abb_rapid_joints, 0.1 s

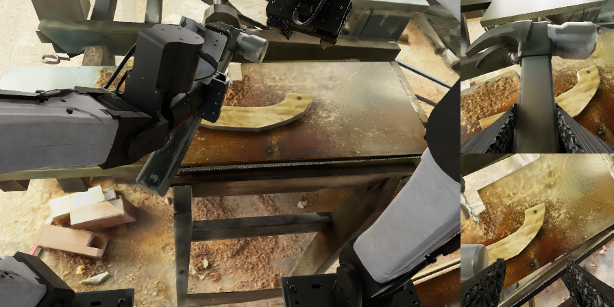R joints 17 94 95 -74 22 45, 352 -173 237, 37 -27 -89, -52 -85 5, 58. L joints -41 79 38 16 -14 -1, 336 -18 171, 82 -39 -42, -47 -88 -8, 33. Camera -84 1 549, 57 -9 -82, -8 -100 5
T_ROB_R: MoveAbsJ [17.5,94.0,95.4,-74.1,21.9,44.5], vmax, fine, tool0;
T_ROB_R: g_MoveTo 57.8;
T_ROB_L: MoveAbsJ [-40.8,79.4,38.1,15.6,-14.3,-1.4], vmax, fine, tool0;
T_ROB_L: g_MoveTo 33.4;

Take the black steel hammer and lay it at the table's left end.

T_ROB_R: MoveAbsJ [16.4,90.5,93.6,-68.0,23.5,40.4], vmax, fine, tool0;
T_ROB_R: g_MoveTo 58.4;
T_ROB_L: MoveAbsJ [-35.3,77.6,33.4,19.3,-9.4,0.0], vmax, fine, tool0;
T_ROB_L: g_MoveTo 0.5;
